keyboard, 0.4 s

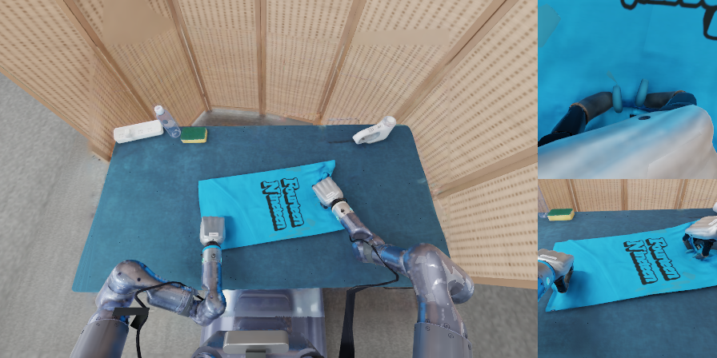R 219 846 250, 0 100 2, -32 -2 95, 33, tips 14 91 126, 3 121 151, -5 80 82, -21 79 76, -36 78 70. L -188 841 109, -1 100 -1, -14 0 99, 0, tips -13 101 106, 6 108 146, 12 75 84, 26 81 77, 40 82 66. Camera 859, 1 93 37, 100 -1 0

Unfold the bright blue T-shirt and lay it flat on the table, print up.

R> r2 x33 L> d1 r3 z42 thumb 3 -9 20 index -1 13 5
